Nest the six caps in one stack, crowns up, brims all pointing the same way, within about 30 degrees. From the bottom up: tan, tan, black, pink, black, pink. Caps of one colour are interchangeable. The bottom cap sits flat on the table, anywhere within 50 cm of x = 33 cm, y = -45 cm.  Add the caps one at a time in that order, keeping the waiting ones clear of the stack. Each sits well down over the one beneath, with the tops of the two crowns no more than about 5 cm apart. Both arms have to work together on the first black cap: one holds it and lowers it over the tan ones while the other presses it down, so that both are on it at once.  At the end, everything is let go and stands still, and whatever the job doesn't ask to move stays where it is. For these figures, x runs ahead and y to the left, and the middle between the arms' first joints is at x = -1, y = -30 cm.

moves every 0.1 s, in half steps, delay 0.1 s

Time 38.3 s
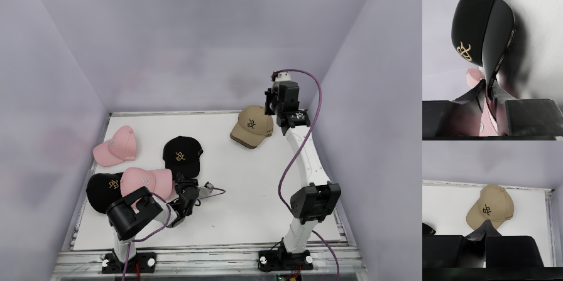C555 R560665414493545589600499509000 L466731365498530595510595470009

L561504458496502501492
L569512454496504501493
L573518453493506502494
L561500464494508500495
L545482480494508500495
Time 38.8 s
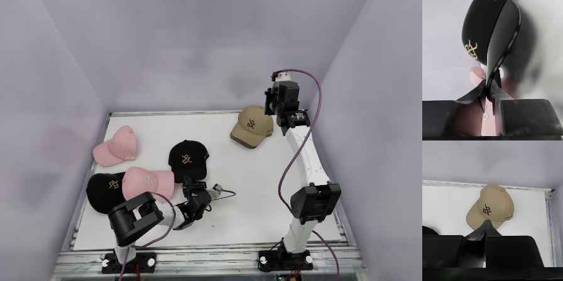C555 R560665414493545589600499509000 L475728360496528596512595472006

L536448500499508497495
L539414516503512491495
L566394548513520479495
L588388577522526472495
L605400602527536477496
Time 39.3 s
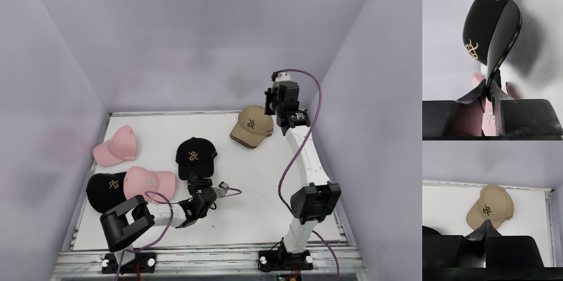C555 R560665414493545589600499509000 L483719362504529596517594471006

L612412612529544484496
L624430614527552495496
L633438611527560503496
L640436609529564508496
L643432608531568509496
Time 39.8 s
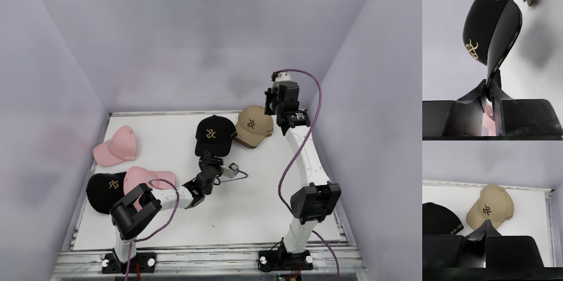C555 R560665414493545589600499509000 L500707384528518594519595476006

L643440606532568511496
L642450604532568513496
L628474588527558514496
L617496572523550512496
L591508548520538511496
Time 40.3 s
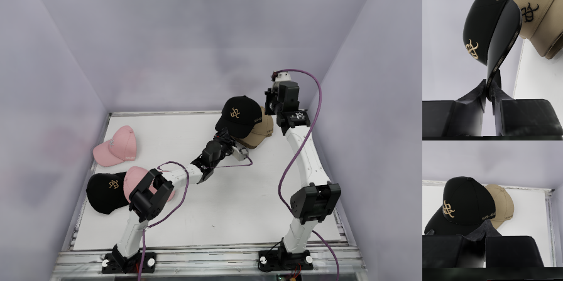C555 R560665414493545589600499509000 L522699407557508582510598484006

L576512532516530510496
L550502515514520507496
L532486507514514503496
L518478502515508499496
L515474501513506498496
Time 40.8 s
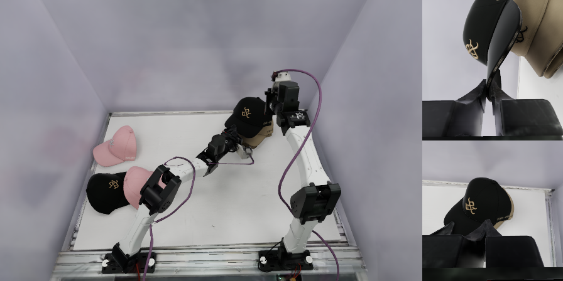C555 R560665414493545589600499509000 L532704413568510573503599484006

L512472502514504496496
L511474504514504496496
L509476503514502496496
L508482503511502498496
L504490501507500498496
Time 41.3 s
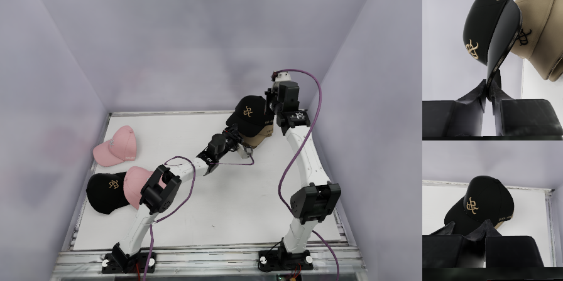C555 R560665414493545589600499509000 L533702413569507572503599488006

L502492501
L500494500
L500496500
hold
hold
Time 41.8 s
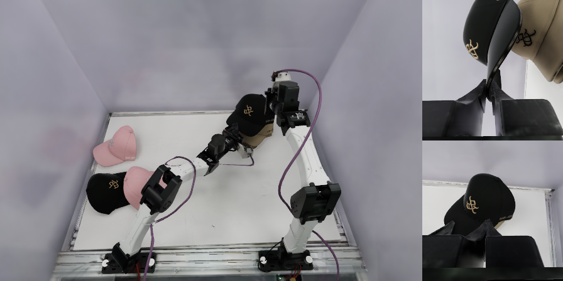C555 R560665414493545589600499509000 L533701413569505572503599490006

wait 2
R502522520 L506524506499502502496
R503542539 L512544515499504504496
R508570564 L521572524497506508496
R509588584 L524594529496508511496
R512592589 L522596533495506509496
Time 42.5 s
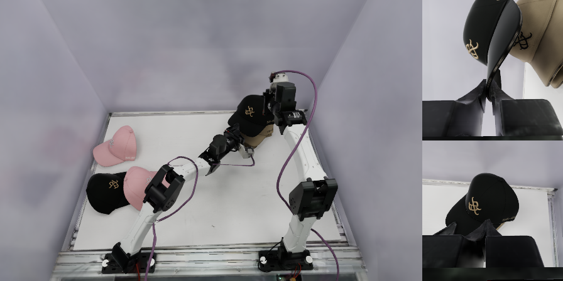C555 R560672419493547588600499509000 L536706416570505571503600491006

R514586587506498500500 L519590532496504507496
R510574582510498501500 L516576527496502505496
R507564578513498500500 L515564524
R506556574515498501500 L512548519
R506550570515498501500 L509540516
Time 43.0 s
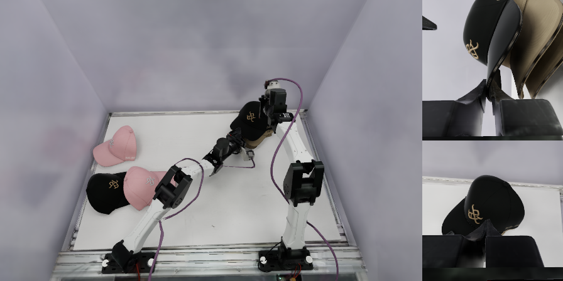C555 R562697434493551586600499508000 L540722422571506570501600490006

R506542563516498501500 L503528510496502505496
R505532559516498501500 L498524506496500505496
R503520554518498502500 L495524502494500506496
R502520549516498501500 L495524502494500506495
R505528548516500501500 L498524499496500507495
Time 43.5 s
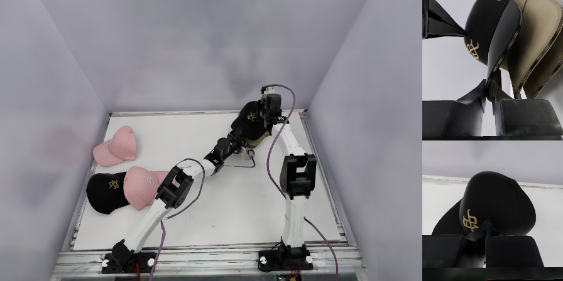C555 R562707439492551586600500510000 L541723423571505570502600491006

R508538545513502498500 L501524496496502507495
R512536540511504498500 L502524494497502508495
R515536535510506497500 L504524493497502508495
R516536533508506496500 L505526491497502509495
R519536532508506496500 L505524491497502509495
